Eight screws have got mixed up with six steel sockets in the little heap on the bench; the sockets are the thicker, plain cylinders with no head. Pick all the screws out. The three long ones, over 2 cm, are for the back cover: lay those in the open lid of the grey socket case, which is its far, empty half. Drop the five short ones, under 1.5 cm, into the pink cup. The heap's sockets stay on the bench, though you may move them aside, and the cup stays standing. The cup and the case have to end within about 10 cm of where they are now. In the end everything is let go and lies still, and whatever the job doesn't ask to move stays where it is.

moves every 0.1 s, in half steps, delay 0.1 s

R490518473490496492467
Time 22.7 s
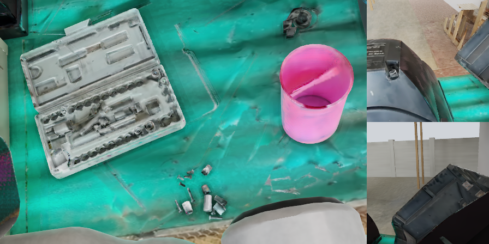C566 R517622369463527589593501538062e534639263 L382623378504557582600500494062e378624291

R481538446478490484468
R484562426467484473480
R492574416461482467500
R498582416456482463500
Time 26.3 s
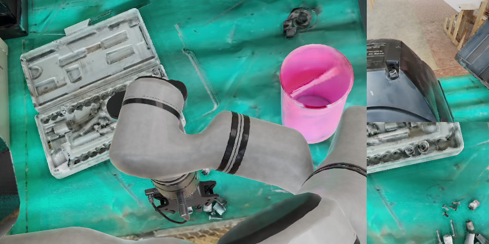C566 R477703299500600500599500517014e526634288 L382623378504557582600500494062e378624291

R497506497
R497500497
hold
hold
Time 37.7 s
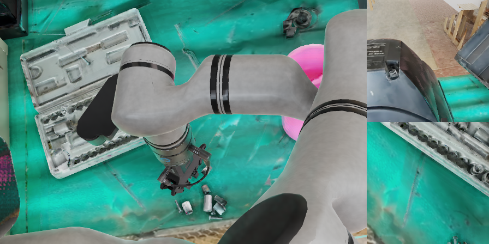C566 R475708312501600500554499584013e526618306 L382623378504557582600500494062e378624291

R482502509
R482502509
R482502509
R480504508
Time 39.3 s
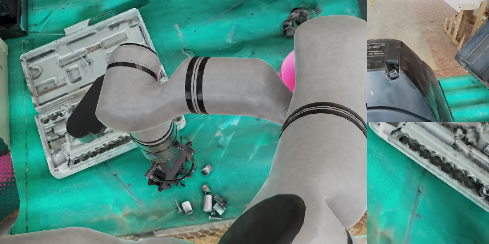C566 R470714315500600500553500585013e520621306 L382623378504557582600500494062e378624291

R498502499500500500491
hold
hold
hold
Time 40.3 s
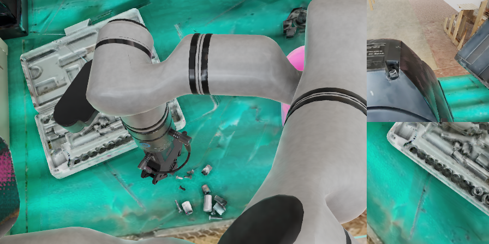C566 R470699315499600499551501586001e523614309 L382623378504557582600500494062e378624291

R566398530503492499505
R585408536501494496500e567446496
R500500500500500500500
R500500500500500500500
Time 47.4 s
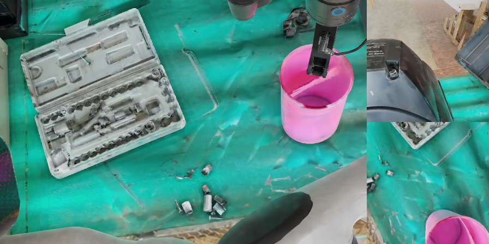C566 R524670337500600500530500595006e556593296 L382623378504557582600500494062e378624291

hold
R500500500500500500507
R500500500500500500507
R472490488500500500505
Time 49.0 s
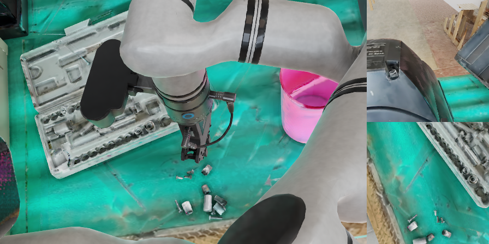C566 R482689316501600500522500597012e533610308 L382623378504557582600500494062e378624291

R469586479
R479566486499496502500
R488552492
R495526496e495522483
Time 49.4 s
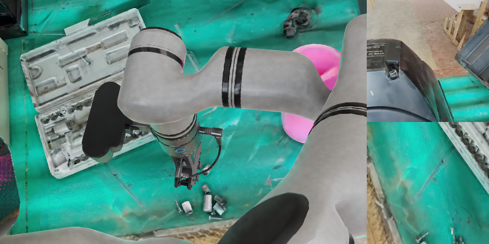C566 R478705313501600500520500598012e529619304 L382623378504557582600500494062e378624291

R497506497e497514490
hold
hold
hold
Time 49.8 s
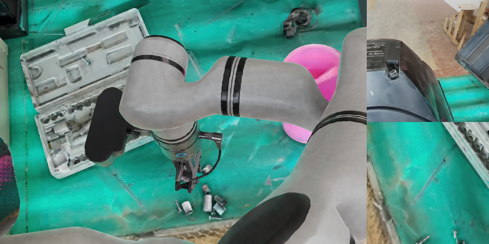C566 R478707313500600500520500598012e529621302 L382623378504557582600500494062e378624291

R492502499
R485502501
R482502504
R482502504
R482502504
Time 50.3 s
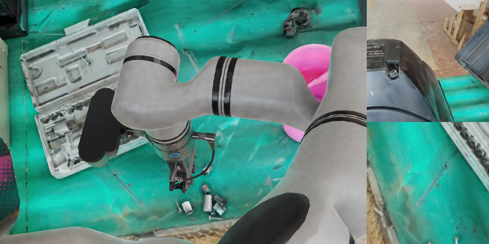C566 R475708313500600500519500598012e526622303 L382623378504557582600500494062e378624291

R482502504
R482502504
R482504504
R483506505
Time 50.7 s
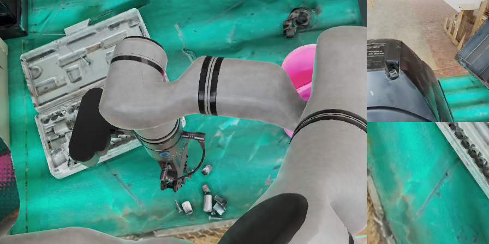C566 R472708314501600500519500598012e523622304 L382623378504557582600500494062e378624291

R483508505
R489512502
R494514500
R498510499
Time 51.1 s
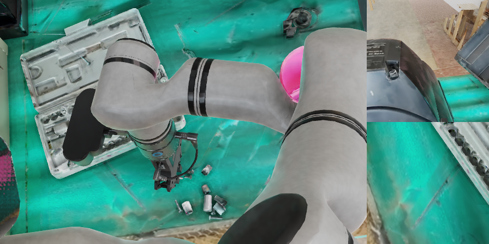C566 R470710315500600500520500598012e521623304 L382623378504557582600500494062e378624291

R500510500
R500514500
R499512497
R499510497
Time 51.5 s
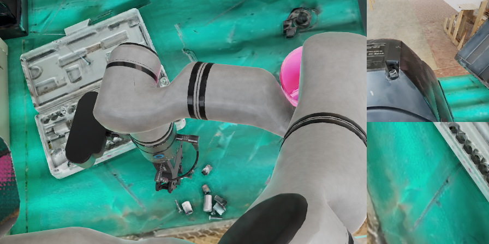C566 R470713315500600500520500598012e521624303 L382623378504557582600500494062e378624291

R498510499
R500506500
R498504499
R500502500500502500492
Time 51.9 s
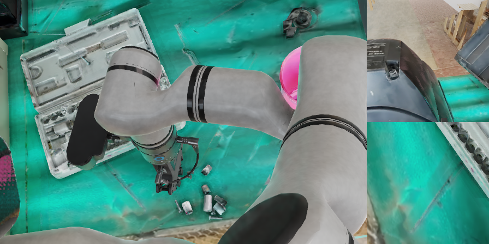C566 R469714314500600500520500598012e520624303 L382623378504557582600500494062e378624291

R500502500500502500492
hold
hold
hold
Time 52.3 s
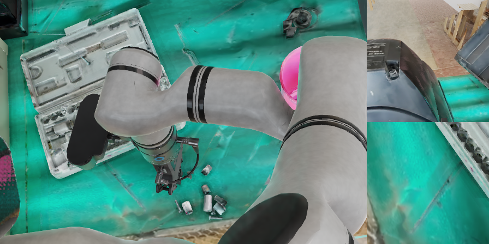C566 R470714315500600500520500598005e520624303 L382623378504557582600500494062e378624291

hold
R500500500500500500505
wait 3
R500466500
R500432500
R510402508
R523386512
R547390523
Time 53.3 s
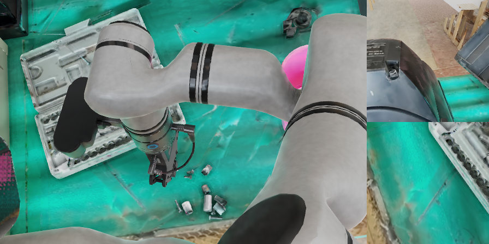C566 R470699314499600499520501598005e523619306 L382623378504557582600500494062e378624291

R566398530
R585408536
R592414539e568446494
R602428541e574448482
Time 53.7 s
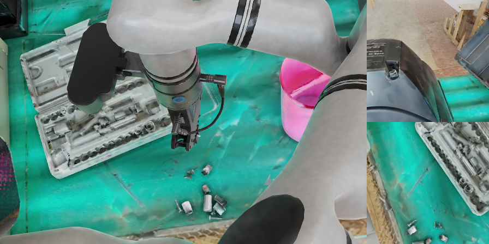C566 R482678320499600500519501598005e533607309 L382623378504557582600500494062e378624291

R607438540
R615460545
R619480547
R609500541
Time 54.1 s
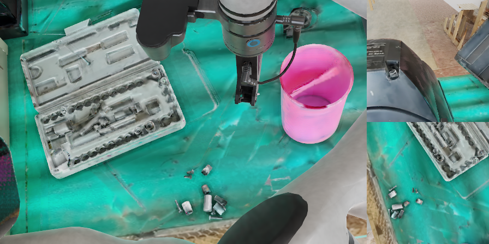C566 R504668329500600500518500598005e547598304 L382623378504557582600500494062e378624291

R597512537
R575512529
R558510523
R528504512
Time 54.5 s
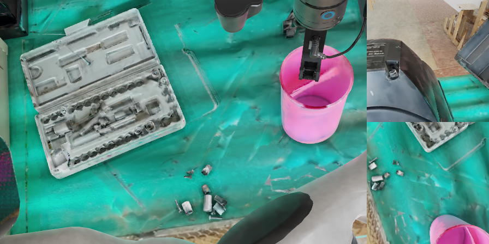C566 R522670336500600499520500598005e554596297 L382623378504557582600500494062e378624291

R509498503
hold
hold
R500498500500500500519
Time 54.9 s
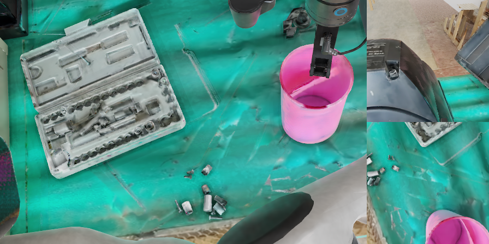C566 R524670337500600500520500598005e555596296 L382623378504557582600500494062e378624291

R500498500500500500519
R474488482500500500513
R448478467
R424472452
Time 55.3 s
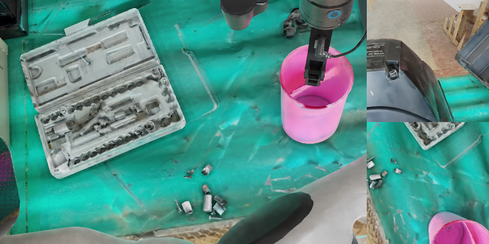C566 R521668335500600500522500598023e554596297 L382623378504557582600500494062e378624291

R410468443
R402480435
R400492435
R407526433
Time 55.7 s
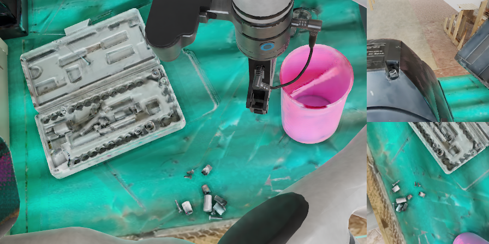C566 R502663323500600500523500597024e548597303 L382623378504557582600500494062e378624291

R416554438e443534529
R428578445e450548514
R438590453
R447600453
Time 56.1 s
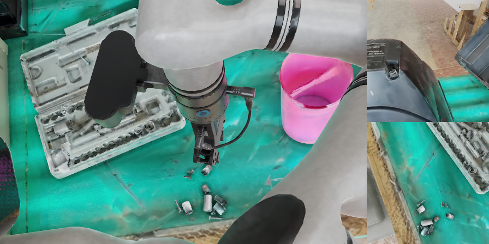C566 R487676311501600500521500598024e537605308 L382623378504557582600500494062e378624291

R448604454
R458596462
R465588468
R479570482
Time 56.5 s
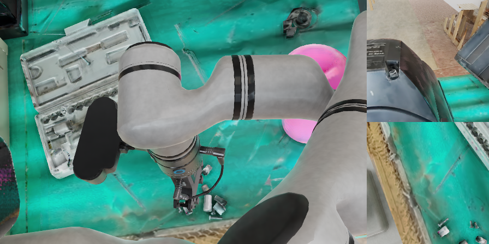C566 R479697303501600500520500598024e530618304 L382623378504557582600500494062e378624291

R489554490
R497528497
R499508497
hold
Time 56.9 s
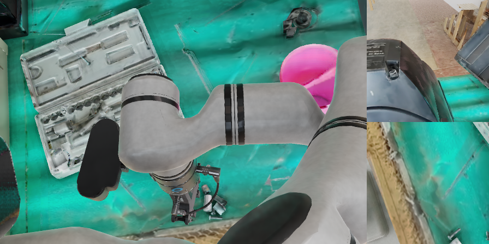C566 R477705301500600500521500598024e529623301 L382623378504557582600500494062e378624291

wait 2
R492502499500498500500
R485504501500494500500
R482504502500492500500
R482504502500494500500
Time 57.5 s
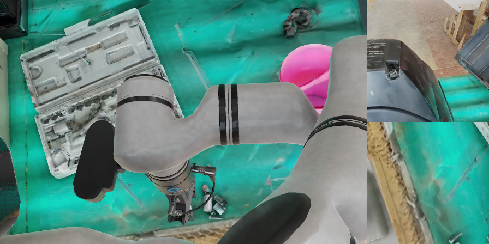C566 R475706302500600500518500598024e527623302 L382623378504557582600500494062e378624291

R482504502500494500500
R482504502500494500500
R483504500500494500500
R483506500500492500500
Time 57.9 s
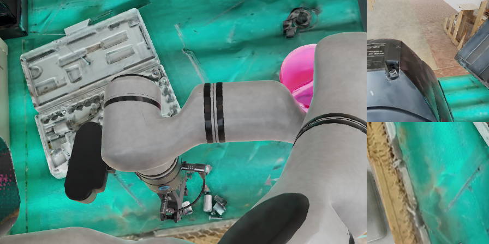C566 R472707302501600500514500599024e524623303 L382623378504557582600500494062e378624291

R487510500500494500500
R494514500500494500500
R498516499
R498516499
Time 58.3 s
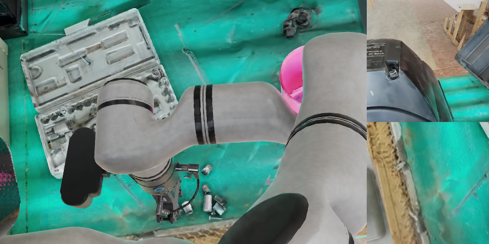C566 R470709303501600500510500600024e522624303 L382623378504557582600500494062e378624291

R499510497
R499510497
R500514500
R500510500
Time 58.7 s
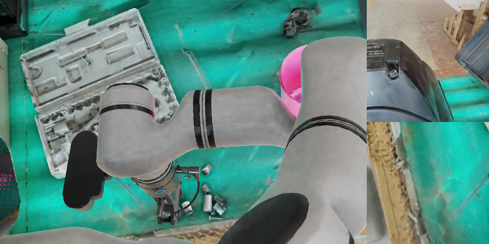C566 R470712303501600500510500600024e522624302 L382623378504557582600500494062e378624291

R499508497
R499510497
R501508498
hold
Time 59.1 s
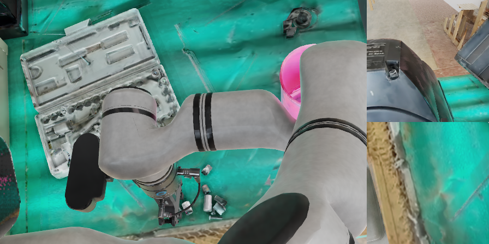C566 R470713303501600500510500600024e522625302 L382623378504557582600500494062e378624291

R498502499500500500490
R500502500500500500490
R500500500500500500493
R500500500500500500493
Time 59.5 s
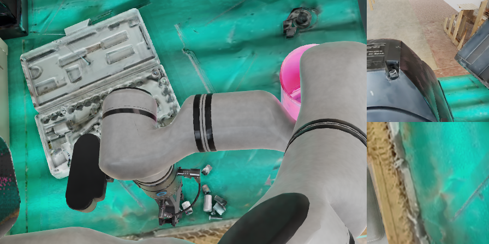C566 R470714303501600500510500600021e522625302 L382623378504557582600500494062e378624291

R500500500500500500493
hold
R500468500
R498436499502498501490
R488420534512486502490
R478418562518476502490
R463440591522474504490
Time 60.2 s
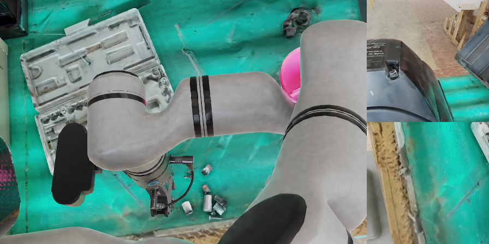C566 R467701306499600505503495600021e521620306 L382623378504557582600500494062e378624291

R457462604522474504490
R452476612521476505490
R449482613521476505490
R449486613521478505490e475486510
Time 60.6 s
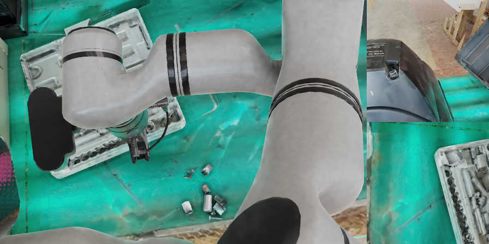C566 R458694327493598519483480597021e516613312 L382623378504557582600500494062e378624291

R446488610521476505490e474492508
R445494606520476505490
R443494607520476505490
R444502605520476505490
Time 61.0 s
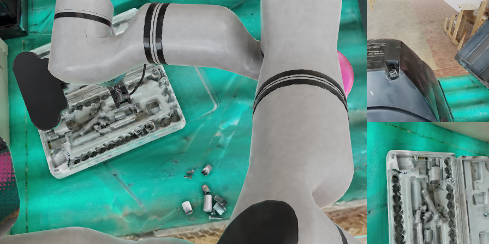C566 R448693351486594532467465588021e511610314 L382623378504557582600500494062e378624291

R443512601519476507490
R455526578517480506490
R463536555513484505490
R479540524506492502490
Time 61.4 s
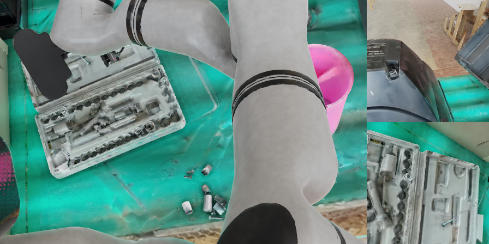C566 R439697371477588541455453576021e505611314 L382623378504557582600500494062e378624291

R489536502
R493530495
R499526497
R499516497
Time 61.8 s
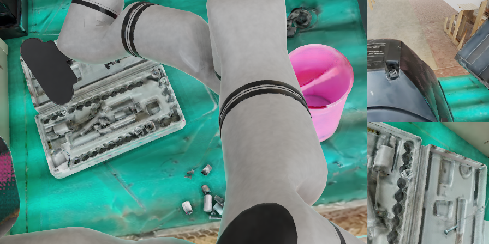C566 R437704373476587542454451574021e501614312 L382623378504557582600500494062e378624291

R499510497
R499504497
R501502498
hold
